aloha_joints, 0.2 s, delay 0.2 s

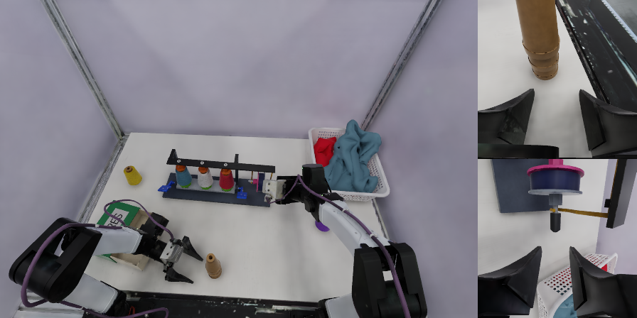R joints 10 87 53 -9 -24 -80, 405 -204 120, 59 50 -63, 74 -3 67, 41. L joints -19 90 23 -14 76 79, 129 96 29, -27 -93 -25, -96 28 3, 67. Camera -73 -54 849, 63 3 -77, 5 -100 0
[-0.332, 1.572, 0.403, -0.239, 1.319, 1.375, 0.73, 0.172, 1.519, 0.920, -0.156, -0.411, -1.397, 0.45]

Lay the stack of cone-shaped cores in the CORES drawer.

[-0.485, 1.606, 0.299, 0.436, 1.235, 0.854, 0.75, 0.172, 1.519, 0.920, -0.156, -0.411, -1.397, 0.45]
